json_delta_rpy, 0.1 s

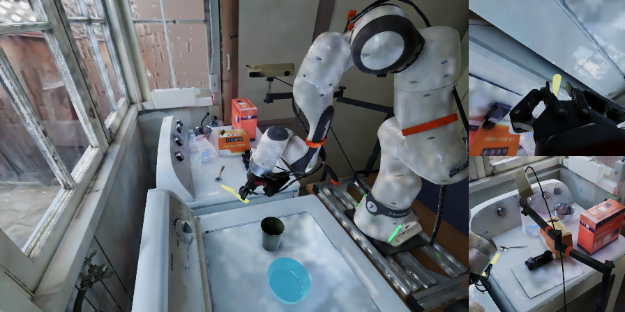R 406 -262 37, 20 -23 -95, 84 55 4, 45. Camera 619 348 665, -21 -81 -55, -97 25 0

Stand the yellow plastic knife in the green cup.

{"arm": {"position": {"x": 0.5, "y": -0.6, "z": -2.6}, "grip": 0.52}}
